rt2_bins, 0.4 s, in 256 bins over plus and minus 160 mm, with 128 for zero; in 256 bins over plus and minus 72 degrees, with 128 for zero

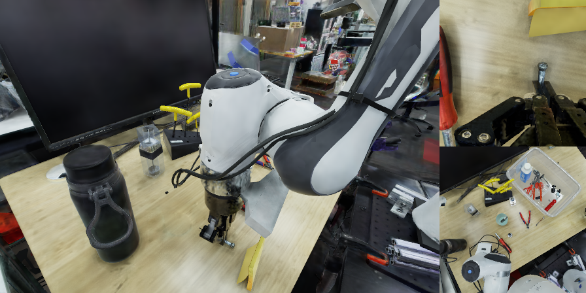R 428 327 17, -1 -1 -100, -6 100 -1, 6. Camera 293 569 434, 44 -71 -55, -83 -55 5

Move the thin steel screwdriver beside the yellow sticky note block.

0 128 128 127 128 128 128 249
